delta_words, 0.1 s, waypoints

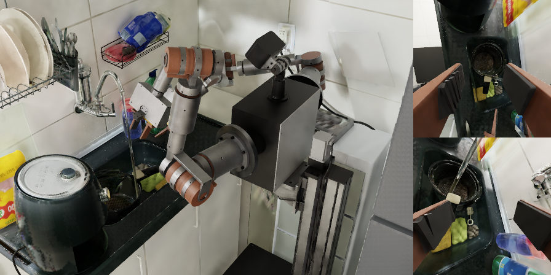R -202 980 1507, -79 59 -18, -56 -56 61, 72. L -225 881 1329, -45 88 -14, -69 -24 68, 45. Camera 1168, 0 56 83, 100 0 0

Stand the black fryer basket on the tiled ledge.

R right 6 down 46 near 17 tipnear 4 ccw 2 tipright 8 L right 0 tipaway 0 close 1
